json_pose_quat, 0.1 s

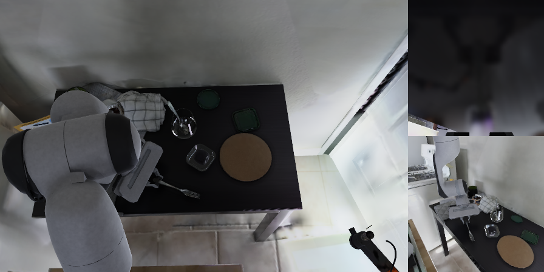R 375 -10 42, -30 -72 -62, 92 -39 1, 13. Camera 13 -170 1126, 44 0 -90, 0 -100 0
{"arm": {"position": [0.375, -0.010, 0.042], "rotation": [0.242, 0.752, 0.497, -0.359], "gripper": 0.013}}

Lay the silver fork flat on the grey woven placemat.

{"arm": {"position": [0.382, -0.008, 0.030], "rotation": [0.257, 0.748, 0.506, -0.345], "gripper": 0.000}}
